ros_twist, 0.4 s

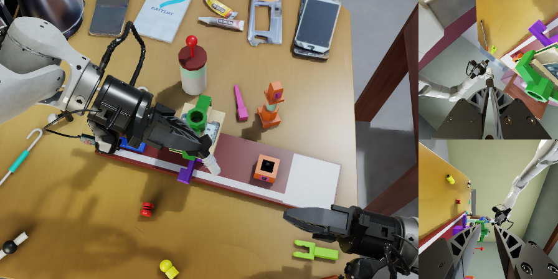R 283 -68 160, 12 99 7, -7 -7 100, 25. L 355 91 219, -20 -89 -40, 79 9 -61, 9. Camera 92 42 834, 40 4 -91, 11 -99 0

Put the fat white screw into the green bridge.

right_twist: {linear: {x: 0.000, y: 0.000, z: 0.000}, angular: {x: 0.00, y: 0.00, z: 0.01}}
right_gripper: {position: 0.026}
left_twist: {linear: {x: 0.071, y: 0.029, z: 0.066}, angular: {x: 0.39, y: -0.50, z: -0.34}}
left_gripper: {position: 0.000}
